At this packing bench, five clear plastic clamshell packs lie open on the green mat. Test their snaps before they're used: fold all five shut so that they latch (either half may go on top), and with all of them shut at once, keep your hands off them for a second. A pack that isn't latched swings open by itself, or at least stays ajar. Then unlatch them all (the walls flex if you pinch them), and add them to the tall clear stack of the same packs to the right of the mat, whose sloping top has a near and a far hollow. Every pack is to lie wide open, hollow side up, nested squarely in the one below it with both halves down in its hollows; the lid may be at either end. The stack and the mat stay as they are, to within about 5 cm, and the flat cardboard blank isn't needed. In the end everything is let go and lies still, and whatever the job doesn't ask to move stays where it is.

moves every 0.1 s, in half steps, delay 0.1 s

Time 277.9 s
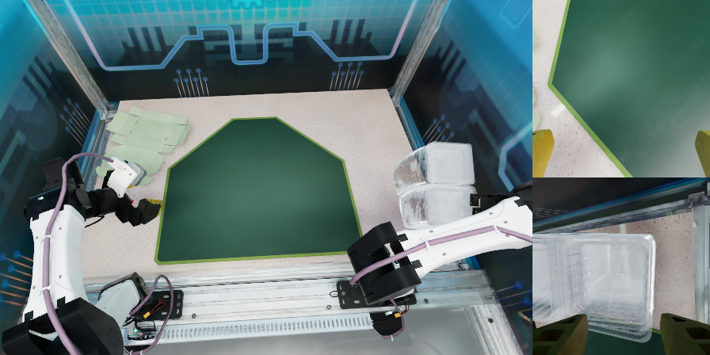C559 R623649315521584550496551414047 L434662337551565557575499434092

R480444531496510508527
R482452527494510506516
R487460521494512506500
R492476506494512506500
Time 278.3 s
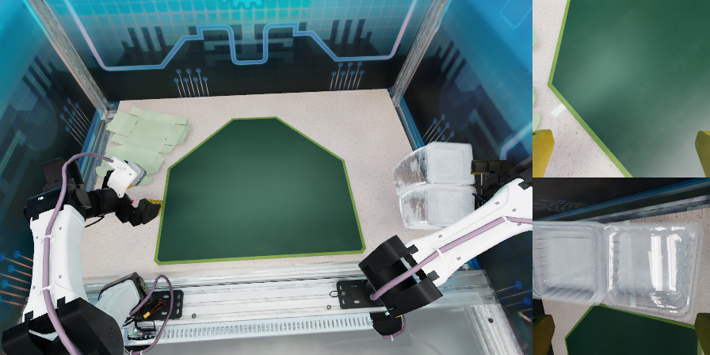C559 R621639323519584551498552415092 L434662337551565557575499434092

R494488498494512506500
R494494492496508504500
R494494492496506502500
R494494492
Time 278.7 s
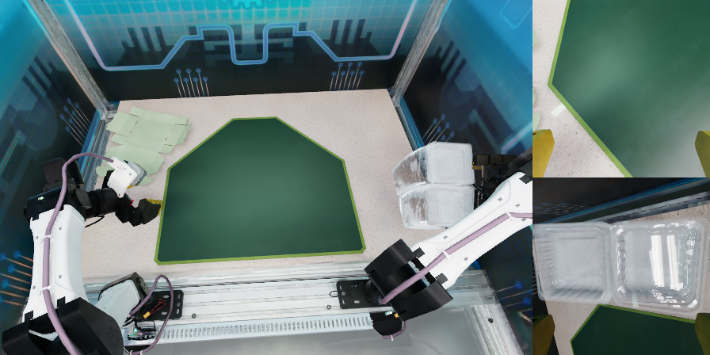C559 R621637324520585549494551414092 L434662337551565557575499434092

R494492492
R494492494
R494492496
R494496496
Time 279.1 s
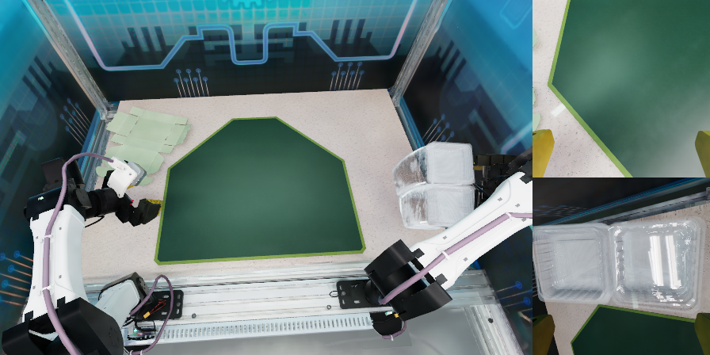C559 R621637324521585548493550414092 L434662337551565557575499434092

R496500498
hold
hold
hold
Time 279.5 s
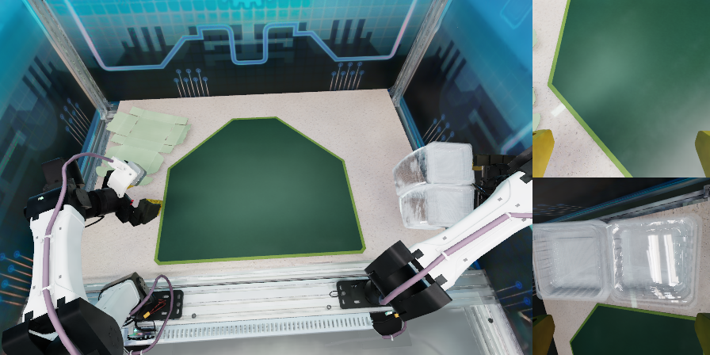C559 R620637323520586547492549413092 L434662337551565557575499434092

hold
R506512498504498500460
R510526497508498500460
R516554493512498499460
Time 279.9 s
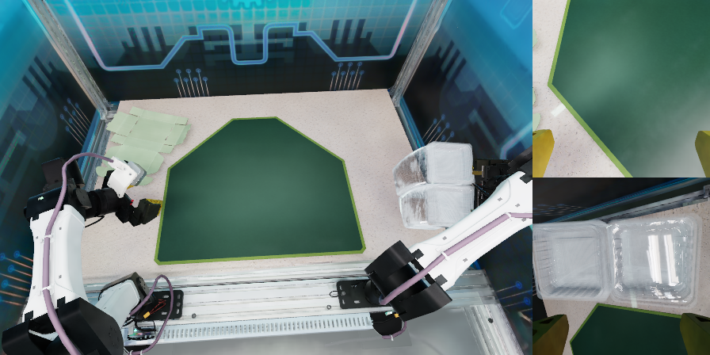C559 R620637323520586547492549413063 L434662337551565557575499434092

R520576493516494497460
R520578501518490493466
R521570511521488489485
R518566531517488485500
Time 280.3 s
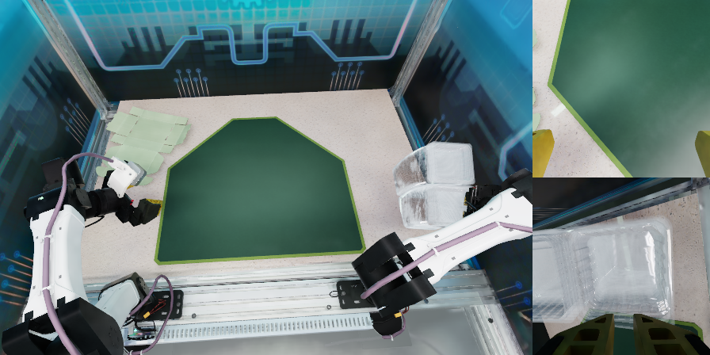C559 R621649319517586547486550414012 L434662337551565557575499434092

R513564545515490485500
R513554549513492485500
R515544545513496487500
R522534533511502489500
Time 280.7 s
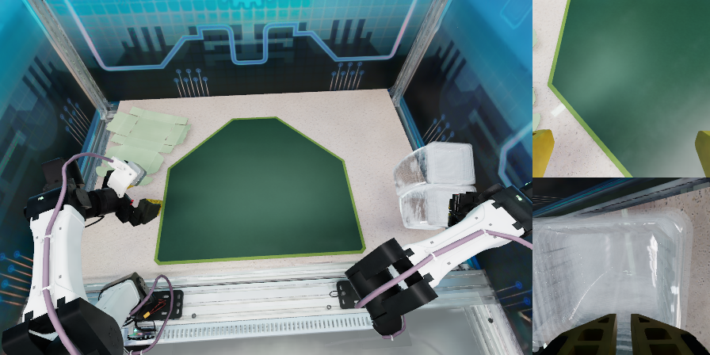C559 R620662324515584552492553416008 L434662337551565557575499434092

R521530525509504489500
R517524519507504490500
R513522515504504492500
R511516509504502492500
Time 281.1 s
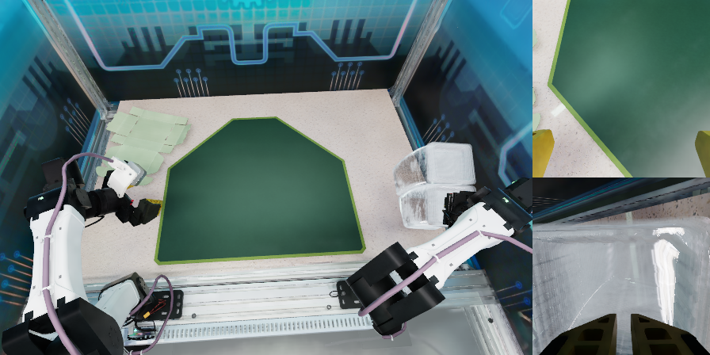C559 R622666327517583554493555417008 L434662337551565557575499434092

R510516507504502494500
R506516504
R506516504
R504502494
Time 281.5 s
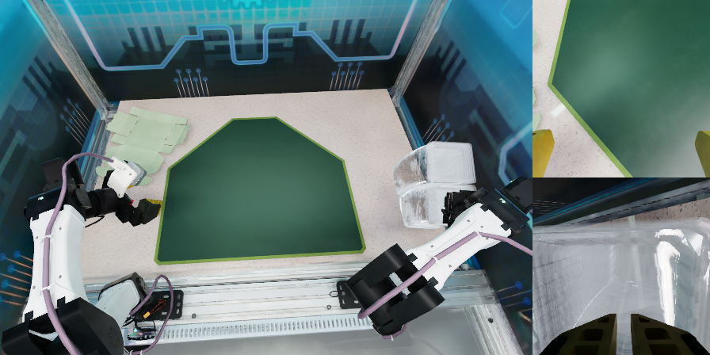C559 R622666328519582554493556418008 L434662337551565557575499434092

R505488486
R506462472
R504436462
R498414472
